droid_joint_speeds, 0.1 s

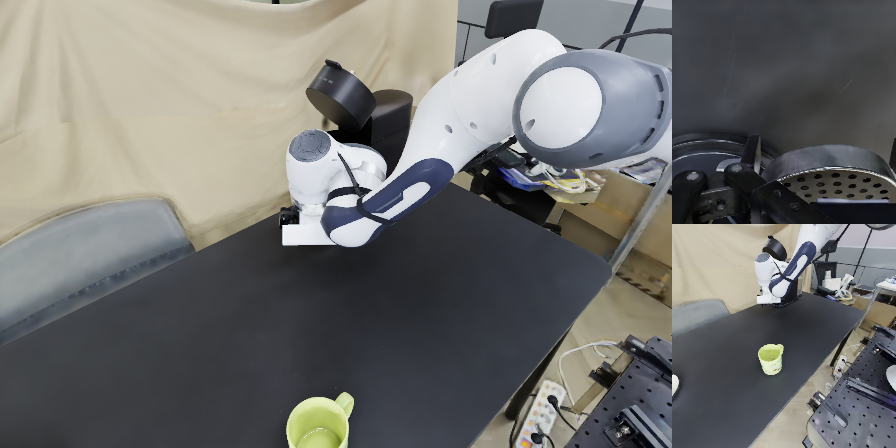R joints -15 60 19 -80 -60 148 78, 790 -12 37, 35 -22 -91, 58 81 2, 84. Camera 175 404 663, 61 -48 -63, -62 -78 0

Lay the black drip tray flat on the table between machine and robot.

[-0.12, -0.21, 0.08, -0.29, 0.44, -0.18, 0.26, 0.29]
